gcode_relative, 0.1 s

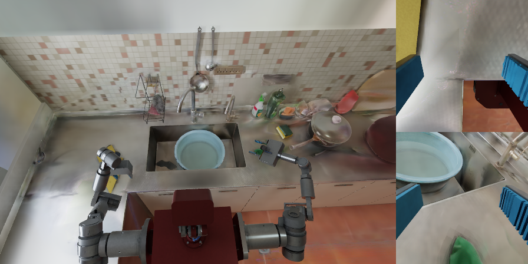R 536 -396 289, 61 63 -47, 79 -52 32, 74. L 376 388 291, 3 -2 -100, 2 -100 2, 74. Camera -97 -2 1413, 56 -3 -83, -5 -100 1

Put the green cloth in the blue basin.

T1 G91 G1 X-0.6 Y-16.1 Z0.9 A-2.1 B5.1 C-0.9 S74.0
